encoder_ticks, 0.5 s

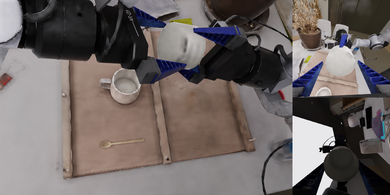R joints -23 -17 7 -78 -128 73 -84, 382 11 320, 21 93 29, -20 34 -92, 85. L joints -33 49 -12 -100 114 68 137, 382 42 335, 6 -95 -29, -97 -13 22, 102. Camera 163 186 700, 30 -21 -93, -14 -97 18
1785,1851,2131,1163,588,2877,1094,85,1668,2603,1909,908,3344,2820,3605,102

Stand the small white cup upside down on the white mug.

1785,1851,2131,1163,588,2877,1094,65,1665,2574,1915,905,3314,2827,3592,103
